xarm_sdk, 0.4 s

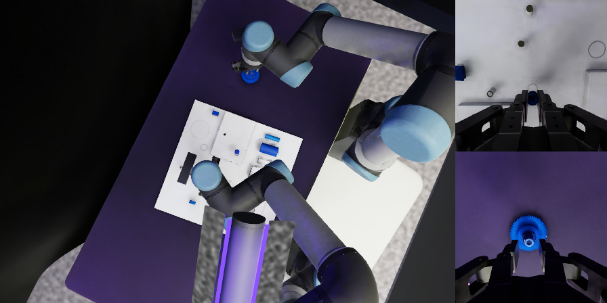R 456 -234 82, 0 -1 -100, -77 -64 1, 25. L 431 137 50, 0 0 -100, 7 -100 0, 12. Camera 373 134 1343, 3 -7 -100, -91 -42 0
right.set_servo_cartesian([456.5, -233.7, 82.2, 179.6, -0.1, -50.5])
right.set_gripper_position(250)
left.set_servo_cartesian([431.1, 136.5, 50.1, -179.8, 0.0, 4.2])
left.set_gripper_position(119)

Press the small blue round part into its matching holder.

right.set_servo_cartesian([456.4, -233.8, 82.0, 179.7, -0.1, -50.5])
right.set_gripper_position(252)
left.set_servo_cartesian([432.8, 135.5, 56.4, -180.0, -0.2, 4.2])
left.set_gripper_position(2)
